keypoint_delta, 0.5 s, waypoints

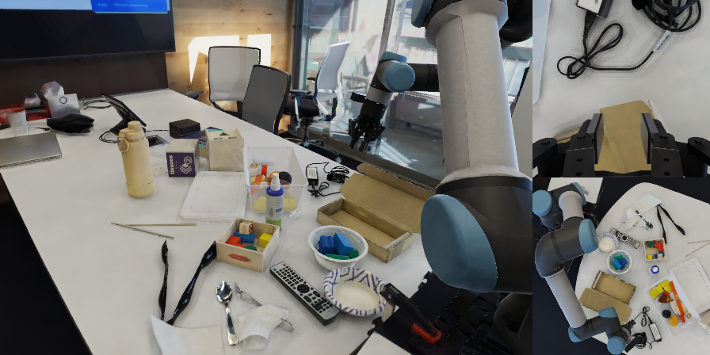R 321 417 1088, -24 97 -3, 92 23 30, 30. Camera 618, 1 45 89, 100 -3 0

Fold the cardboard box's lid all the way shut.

R615509448520499461500498482
